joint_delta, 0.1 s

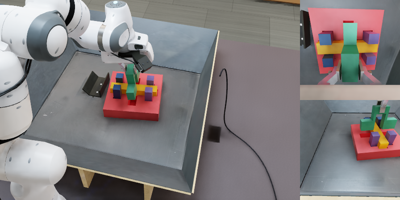R joints 6 17 -16 -122 -4 140 29, 571 -113 173, 1 -12 -99, 17 -98 12, 31. Camera -331 -448 1076, 64 18 -75, 27 -96 0

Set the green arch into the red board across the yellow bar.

R501509500504499506506469
